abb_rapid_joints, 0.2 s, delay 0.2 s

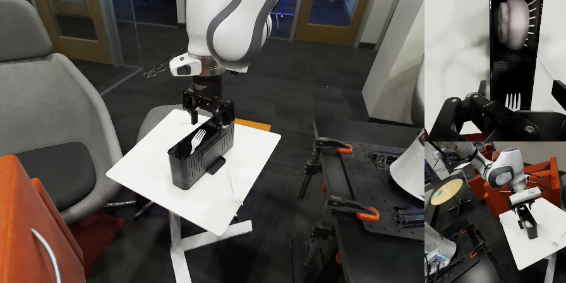R joints -15 25 3 -131 -3 154 -76, 512 -94 123, -2 1 -100, -91 41 2, 88. Camera 403 480 532, 13 -78 -61, -98 -18 2
MoveAbsJ [-14.5,24.9,3.3,-130.8,-2.7,154.0,-76.1], vmax, fine, tool0;
g_MoveTo 88.2;

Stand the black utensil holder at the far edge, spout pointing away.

MoveAbsJ [-14.0,27.9,2.6,-130.0,-3.6,157.5,-75.6], vmax, fine, tool0;
